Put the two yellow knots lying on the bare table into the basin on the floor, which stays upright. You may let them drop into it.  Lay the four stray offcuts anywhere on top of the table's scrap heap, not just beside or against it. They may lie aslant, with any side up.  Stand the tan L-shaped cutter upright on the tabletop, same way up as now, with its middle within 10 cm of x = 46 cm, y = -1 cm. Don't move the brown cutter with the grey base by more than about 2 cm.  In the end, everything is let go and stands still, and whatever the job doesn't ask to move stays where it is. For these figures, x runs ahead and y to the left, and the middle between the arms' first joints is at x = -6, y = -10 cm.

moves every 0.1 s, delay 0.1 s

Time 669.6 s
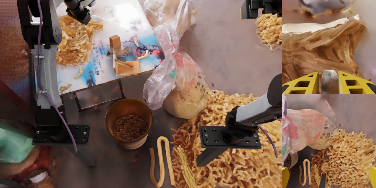C559 R590603381503587550600497499093 L427663452504592538585517450037

L501503499
L501504498
L501503499
L501489499
L501475499
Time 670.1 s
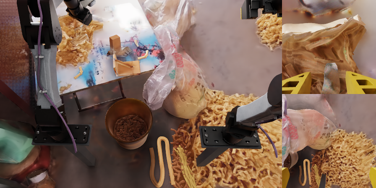C559 R590603381503587550600497499093 L427663452504593537585516450037

L514471496499497499500
L527478490498494499500
L538489481495492499500
L543491478495489499500
L540486481497486499500
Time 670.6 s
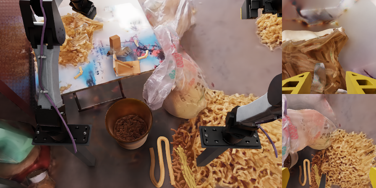C559 R590603381503587550600497499093 L437655450506593537587513453037

L535483483499482499500
L519483488501485500500
L520483489502484501500
L523483489502483501500
L530485487502482500500
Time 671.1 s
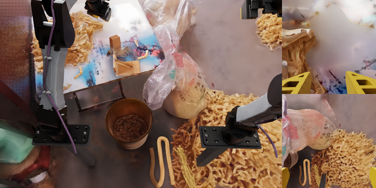C559 R590603381503587550600497499093 L453654444503594533594508468037

L524486490502486501500
L525491490502486501500
L524494490502484501500
L528499489501481501500
L520502491501485502500
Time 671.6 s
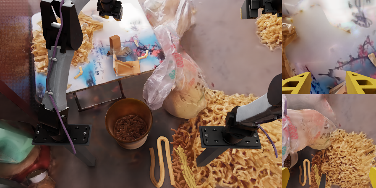C559 R590603381503587550600497499093 L468650439502594534598505482037

L523510491500485502500
L523522490498484502500
L527527490498482502500
L519527493498485503500
L519533492498485504500
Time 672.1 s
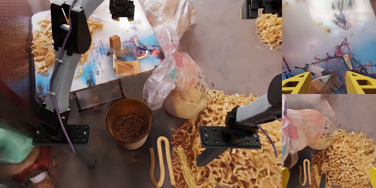C559 R590603381503587550600497499093 L482650435501593535600500497037

L517538493498484504500
L518540494499483504500
L514536497499486504500
L509536499500488504500
L502533503502489504500
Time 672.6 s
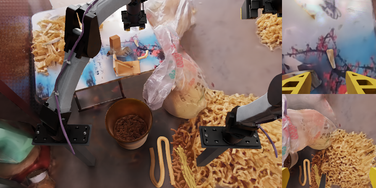C559 R590603381503587550600497499093 L491659430497595532599499512037

L498533504502490504500
L497535504502491504500
L498534503501493505500
L500531504501495505500
L500530504502496505500
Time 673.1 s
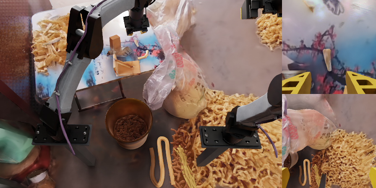C559 R590603381503587550600497499093 L491664430495595532598498521037

L499531503501496505500
L498531503501496505500
L497531502501496506500
L496530502500497506500
L495529501500498507500
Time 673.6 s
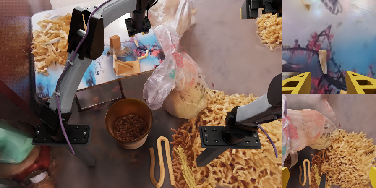C559 R590603381503587550600497499093 L493666431496594533597496524037

L495527501500499507500
L494524502500499506500
L494524501500499506500
L494525501500499507500
L495522500500500506500
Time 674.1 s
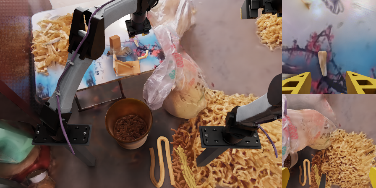C559 R590603381503587550600497499093 L492669431493594533597498526037

L497514500500500504500
L498504501
L500496503
L500496502
L500496501
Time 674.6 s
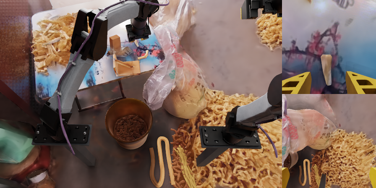C559 R590603381503587550600497499093 L491674431489594533597502526037

L500496501
L500497500
L500497500
L500497500
L500497501
L500497500
L500497500
L500497500
L500497500
L501497500
L501497500
L501497500
L501497500
L500502500
L500506499
L500509499
L499511498
L499511498
L500510499
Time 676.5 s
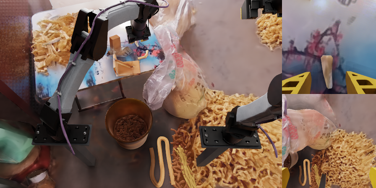C559 R590603381503587550600497499093 L491677430489594532597503526037

L501508500
L501504501
L501502500
hold
hold
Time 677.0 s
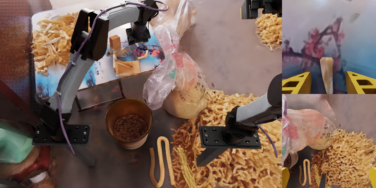C559 R590603381503587550600497499093 L491679431489594533597502526037

hold
hold
hold
hold
hold
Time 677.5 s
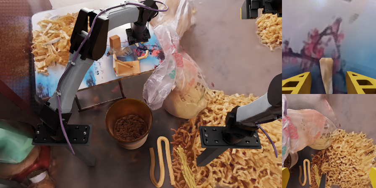C559 R590603381503587550600497499093 L491679431490594534597501526037

hold
hold
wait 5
L500501499499500500463
L500501499499500500463
L500500500500500500485
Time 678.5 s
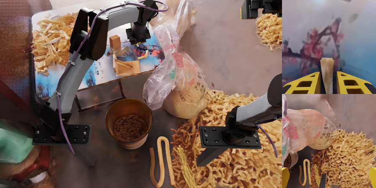C559 R590603381503587550600497499093 L492679431491594534597500526011

L500501499500500501489
L499501500500500501489
L499500500500500501489
L499486500501500500490
L499472500
L494450504502500499490
L490429510504501498490
L481418515507501497490
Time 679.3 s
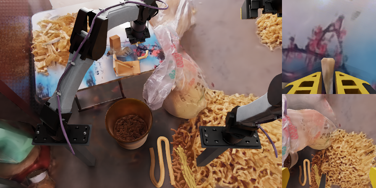C559 R590603381503587550600497499093 L491673430490594532597502525011

L466416515507501497490
L450427511505501498490
L443437509504501499490
L446453506503502499490
L452469502502503500490
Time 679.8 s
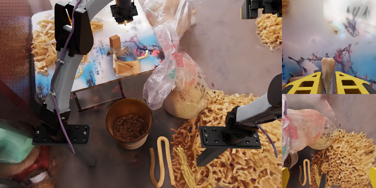C559 R590603381503587550600497499093 L476649436492592538596497527011

L458479500501504500490
L475486501501505499490
L475485505503504499490
L471483506505504498490
L463481507506503498490
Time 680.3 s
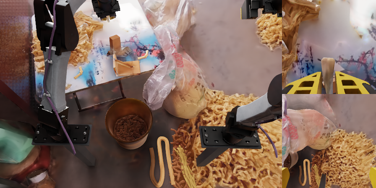C559 R590603381503587550600497499093 L458646434490594533597501526011

L471479511507502498490
L471479514509502498490
L471483513508503498490
L465485511507504498490
L473484512508503498490
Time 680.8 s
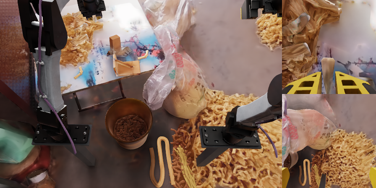C559 R590603381503587550600497499093 L443645433489594532597502526011

L471485513509503498490
L471487512508504498490
L465489512508504498490
L472488513508503498490
L470489513508502499490
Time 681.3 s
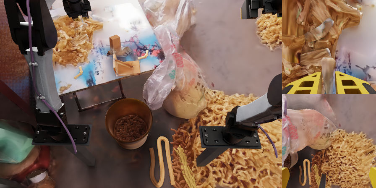C559 R590603381503587550600497499093 L428646433490594532596502527011

L470490513508503499490
L465492512508504499490
L472491512508503499490
L470492513508503500490
L470493514508504500490
